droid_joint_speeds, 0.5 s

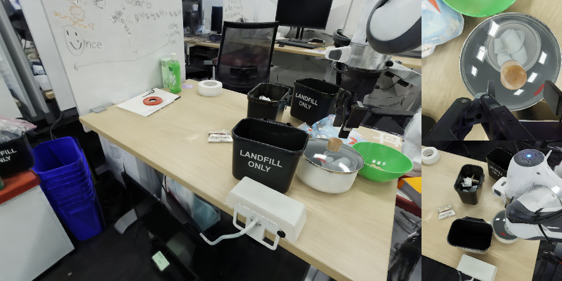R joints -10 -1 -4 -143 2 142 -55, 452 -107 169, 0 0 -100, -62 78 0, 60. Camera 262 501 468, 65 -53 -54, -63 -78 1

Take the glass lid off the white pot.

[0.00, 0.14, 0.00, -0.02, 0.02, 0.16, -0.02, 0.32]
